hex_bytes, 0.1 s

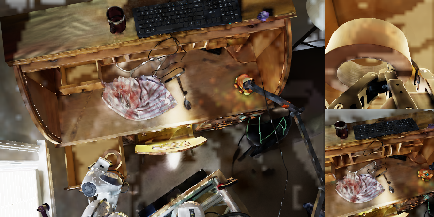R -343 1472 23, -5 93 38, -98 3 -21, 26. Camera 1385, 0 98 22, 100 0 0

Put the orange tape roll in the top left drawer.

8177FF831800800800FE8
